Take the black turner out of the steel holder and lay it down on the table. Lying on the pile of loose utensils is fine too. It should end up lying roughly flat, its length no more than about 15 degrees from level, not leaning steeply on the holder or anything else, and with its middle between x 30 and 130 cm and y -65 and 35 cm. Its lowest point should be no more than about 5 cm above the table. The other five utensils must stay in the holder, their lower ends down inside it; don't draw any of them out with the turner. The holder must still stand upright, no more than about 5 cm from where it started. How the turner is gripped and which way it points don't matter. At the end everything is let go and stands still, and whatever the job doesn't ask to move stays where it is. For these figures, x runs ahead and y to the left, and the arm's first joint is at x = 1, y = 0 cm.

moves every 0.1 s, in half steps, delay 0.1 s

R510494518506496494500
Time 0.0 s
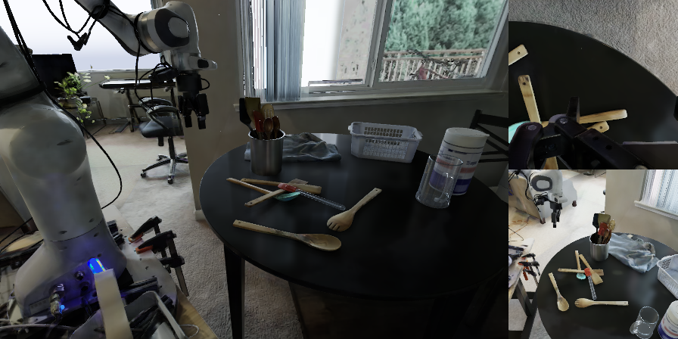C527 R451564450505598482436517575088e396453363

R518488536510494490500
R525482552514492486490
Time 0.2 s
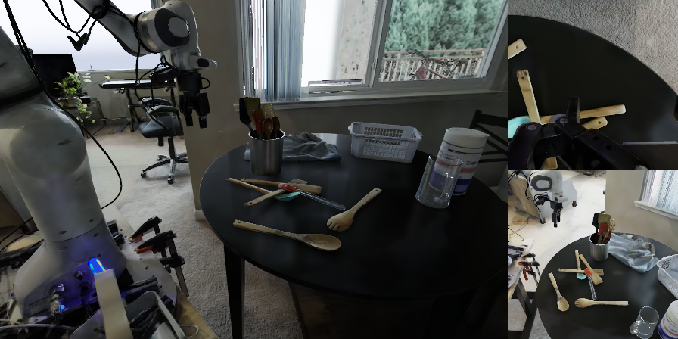C527 R453563454509599486435516574088e396453363

R530482559517490485490
R525486549515492487492
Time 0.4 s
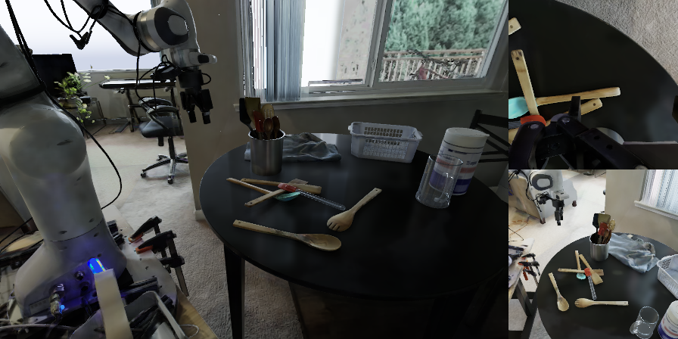C527 R456561460515599493433515572077e396453364

R525488546514492486493
R530482556515490484492
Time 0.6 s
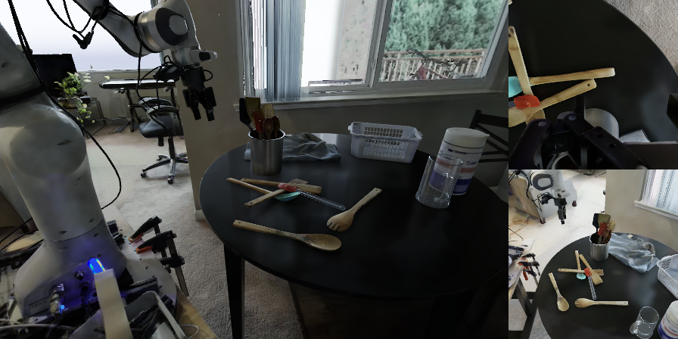C527 R458559465520598499431515571077e396453364

R531484557515490484493
R532484556517492485492
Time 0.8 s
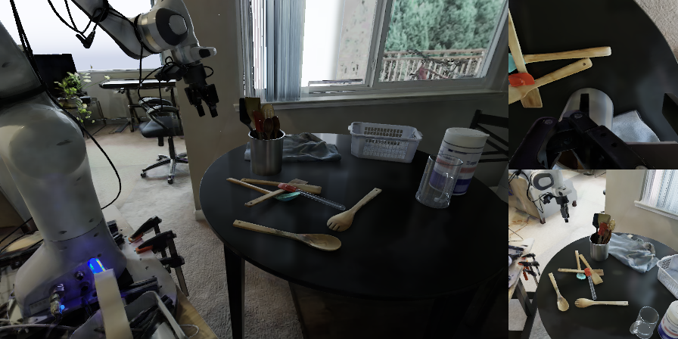C527 R461557471525597505429514569070e397453365

R531482560518490484493
R528482557515490484493
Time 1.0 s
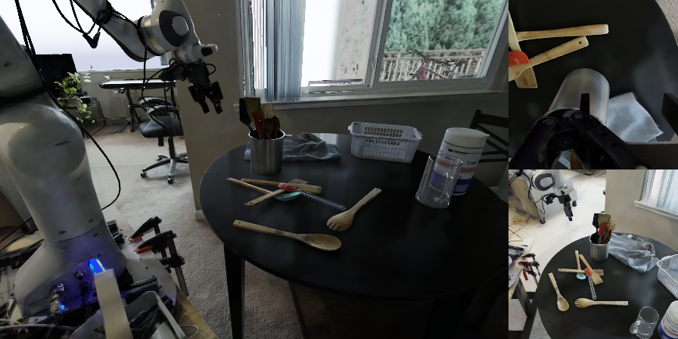C527 R465555478530594513427514567063e398453367

R530482556515492484492
R531482557517492483493
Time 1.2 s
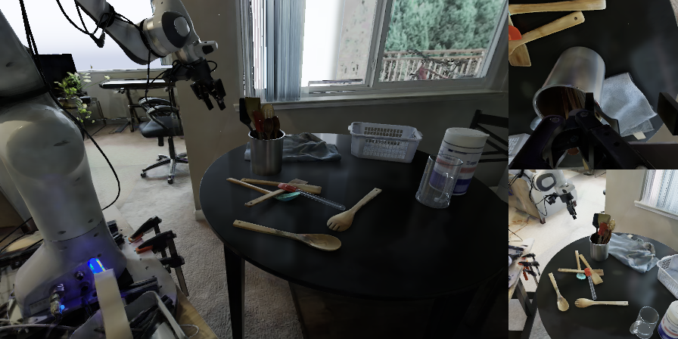C527 R467553483535592519426514566061e400453369

R528484552515492484495
R516492532508494491500
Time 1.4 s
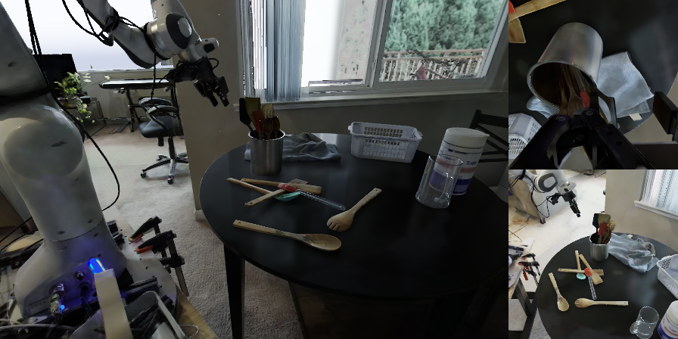C527 R470552489540588526425515564055e402453370

R516492527508496494495
R513488527507496493495
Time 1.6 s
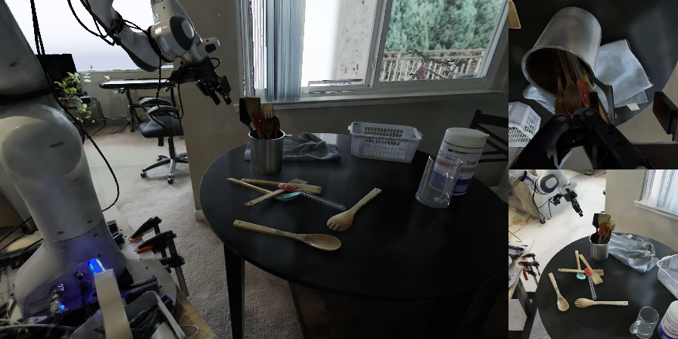C527 R472551492541587529424515563054e403454372

R513492527507496493500
R512494522506496494500
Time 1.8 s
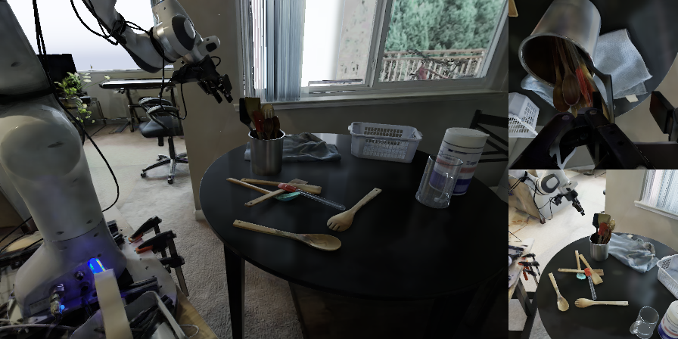C527 R473550494542585531423515562050e404454373

R512492517506498494500
R509496514504498496500
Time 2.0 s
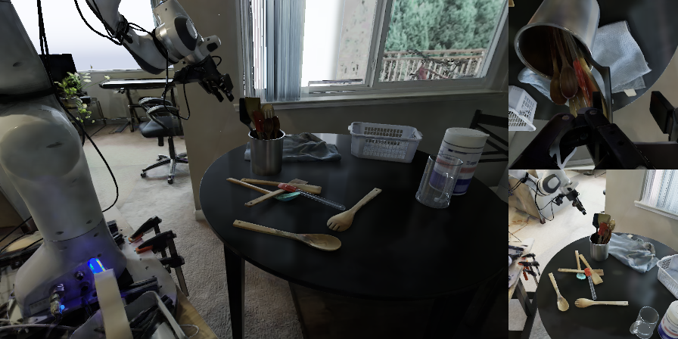C527 R474549496544583534423516562050e405454373

R506496514504498496500
R509496514
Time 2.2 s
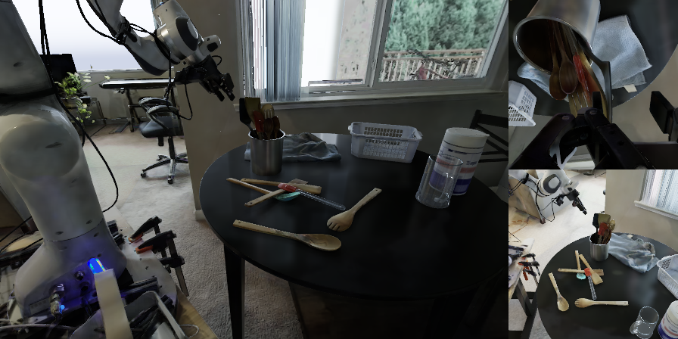C527 R475549497544582535422516561050e406454374

R507494513504498496500
R505496513
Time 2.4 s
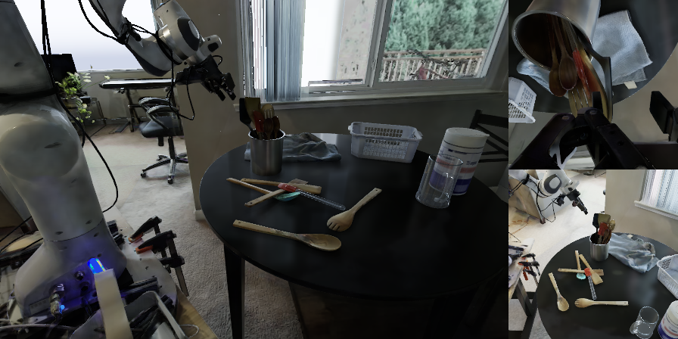C527 R475548499545582536422516561050e406454374

R503498506
hold
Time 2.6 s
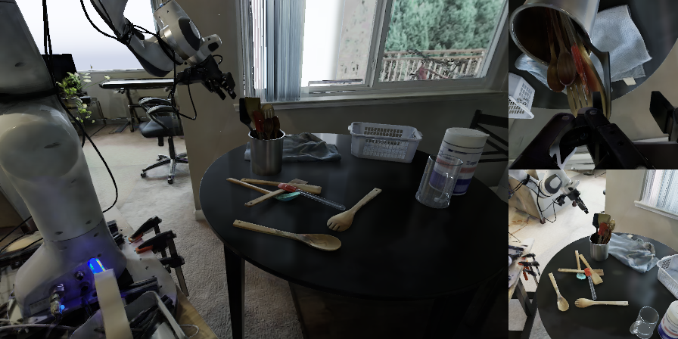C527 R476548499546581537422516561050e407454375

hold
hold
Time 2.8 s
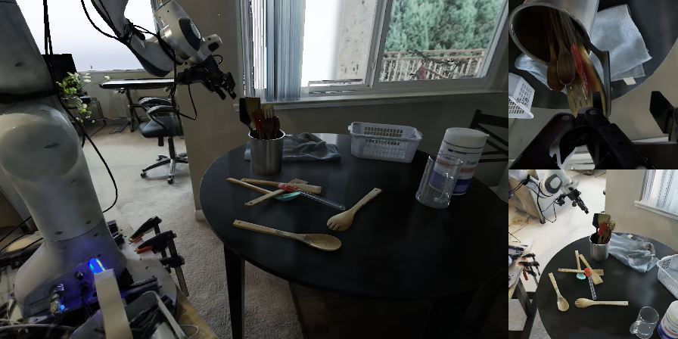C527 R476548500546581537422516561050e407454375

hold
R511512503
R523524508
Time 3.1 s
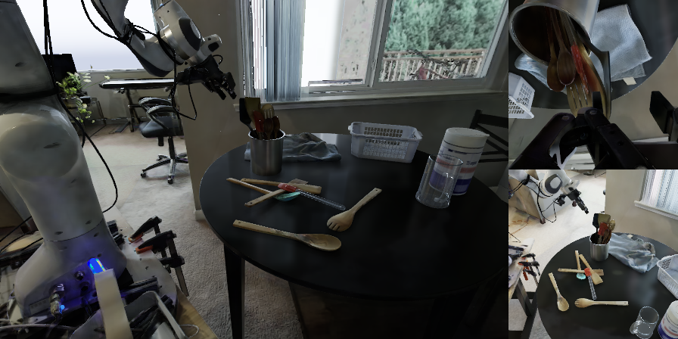C527 R476548499546581537422516561050e408454376

R533540515501498501491
R534540519503498500491
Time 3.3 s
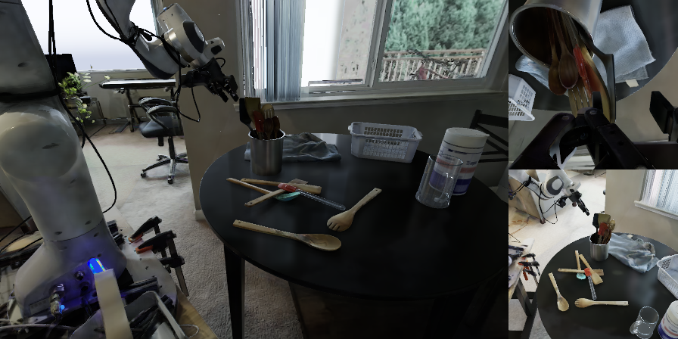C527 R479553501545581537422516560048e412455378

R521526512503498500494
R514518511501500499492
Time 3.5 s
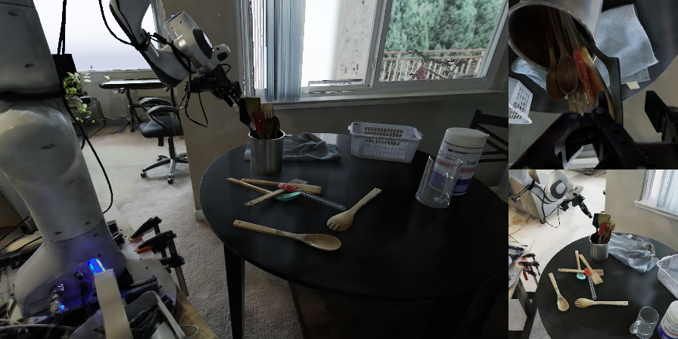C527 R482557502545581538422515560041e415456380

R513518510500500500491
R516522512500500500491
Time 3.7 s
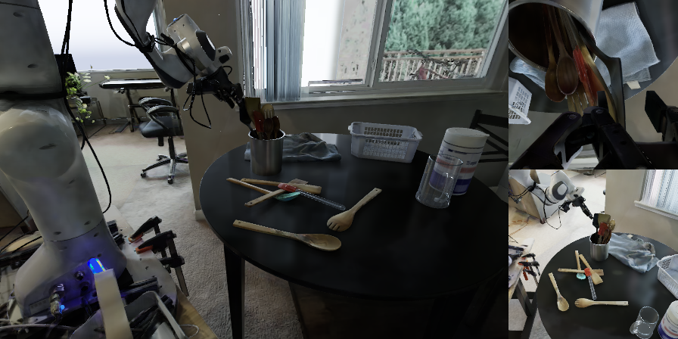C527 R483558503545581538422516560033e418457382

R514520511
R506508506
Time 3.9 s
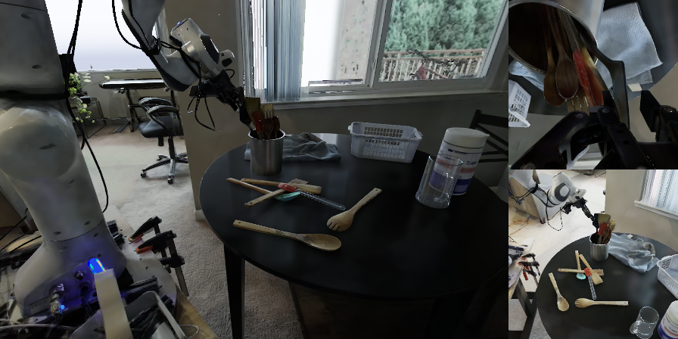C527 R485561504545581538421515560032e420458383

R504506504500500500494
R506508506500500500494
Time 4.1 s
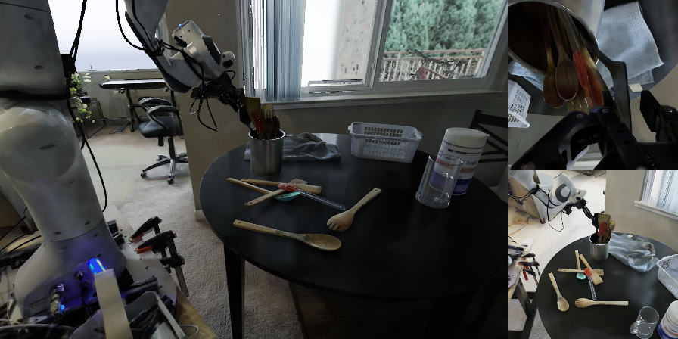C527 R485561504545581538422515560030e421458384

R507514507
R507514507
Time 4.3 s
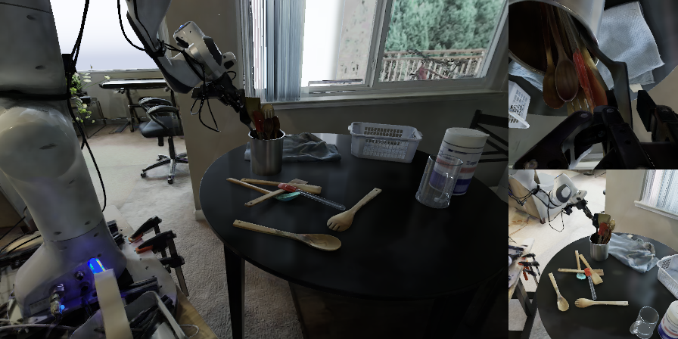C527 R486562505545581538422515560026e422459384

R503506506
R504502504501500499474
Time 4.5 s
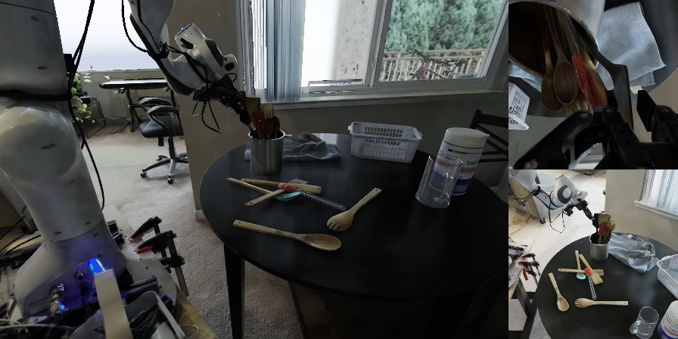C527 R487563505545581538422515560026e423459385

R503504503501500499474
R503504503500500500476
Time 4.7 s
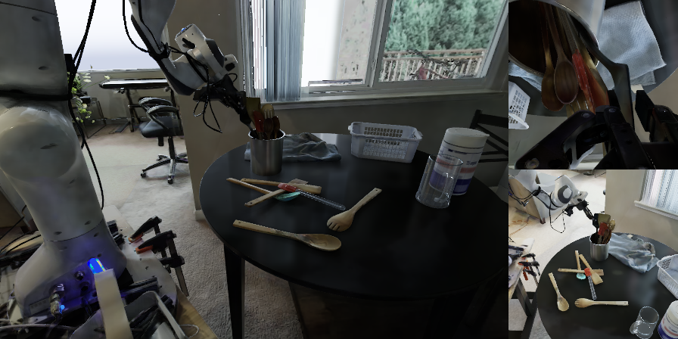C527 R487564505545581538422516560014e423460385

R500502503500500500486
R499498501500500500495
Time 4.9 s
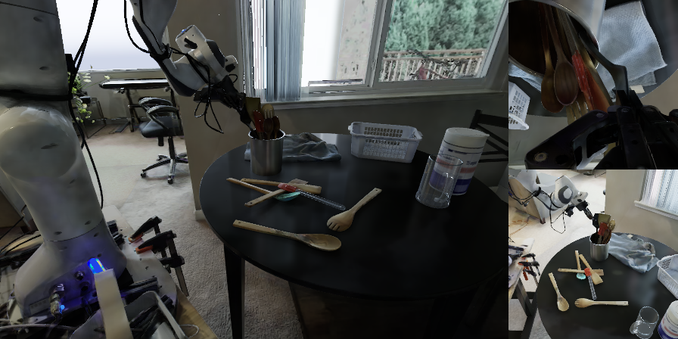C527 R487564506545581538422515560003e423460386

R500500500
hold
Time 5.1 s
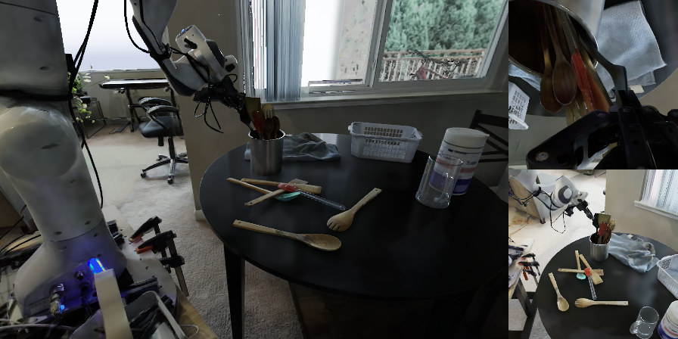C527 R487564506545581538422515560003e423460386

hold
R494484503
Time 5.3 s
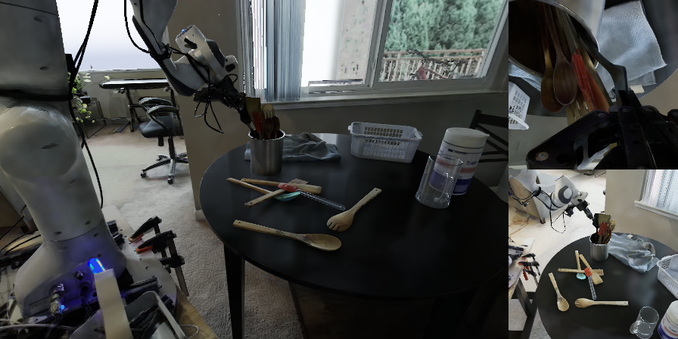C527 R487564506545581538422515560003e423460386

R489468509
R481446515
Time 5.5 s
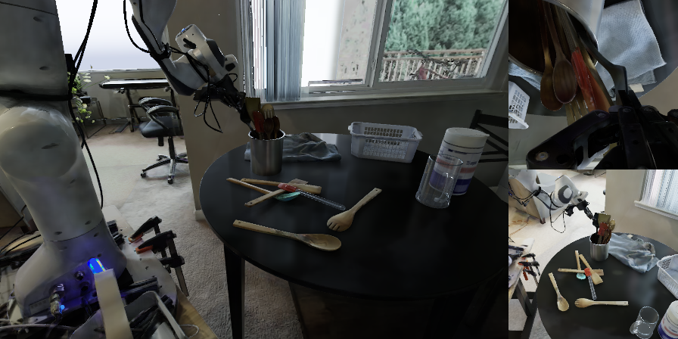C527 R486561507545581538422515560003e422459385

R476440516
R476432516
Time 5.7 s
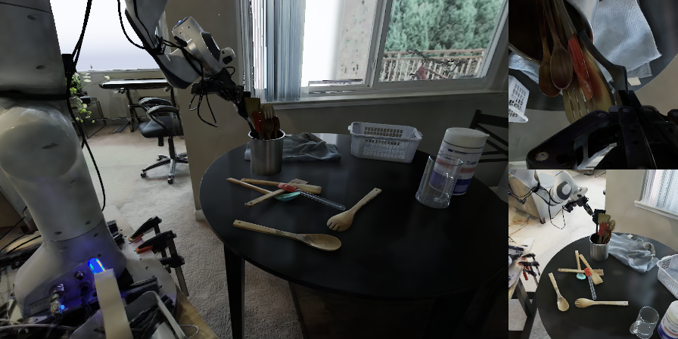C527 R484554509545581538422515560003e419458383

R476428516
R478420512
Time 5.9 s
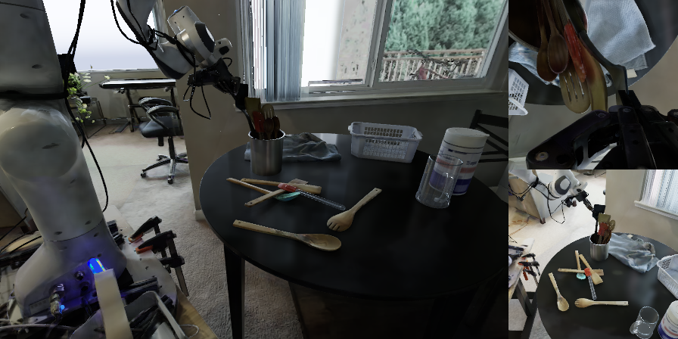C527 R481547510545580538422515560003e415457382

R480414506
R484406496
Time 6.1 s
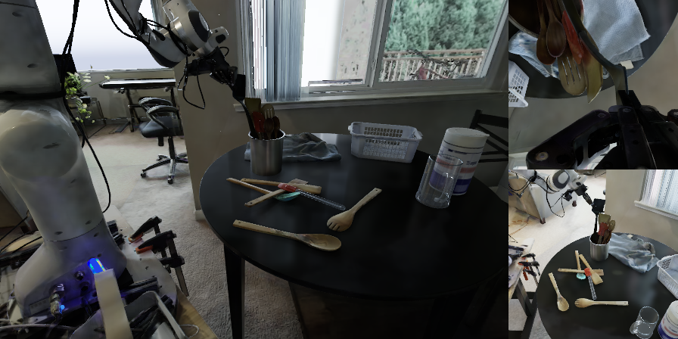C527 R479537511545580538422515560003e412456379

R486402492
R487414490
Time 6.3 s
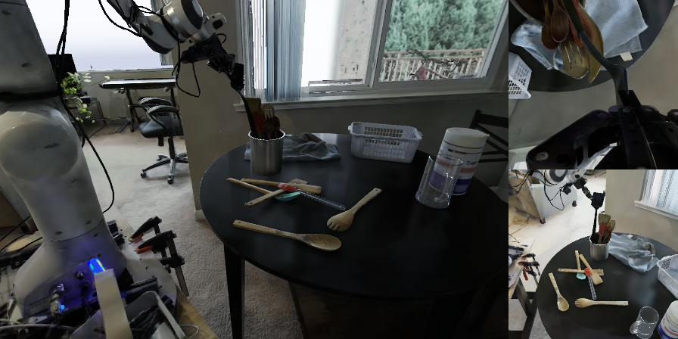C527 R478526511546580538422516560003e408455377

R488426492
R496454496
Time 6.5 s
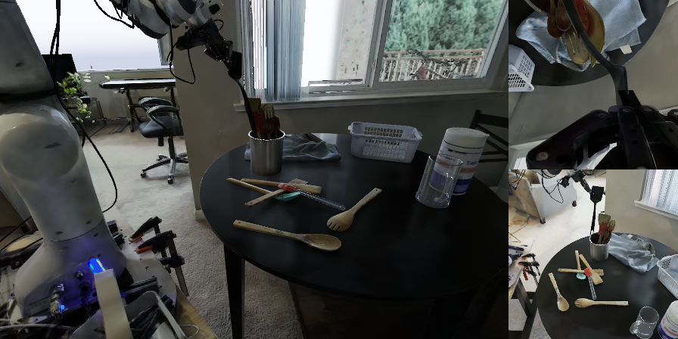C527 R477518510545581538422516560003e405454375

R497470497
R497490500
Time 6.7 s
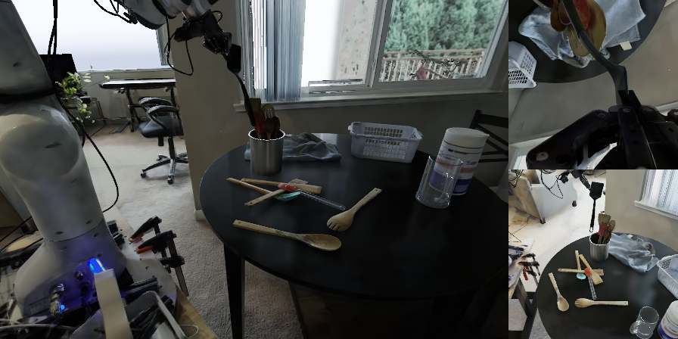C527 R477515509545581538422516560003e404454374

hold
hold
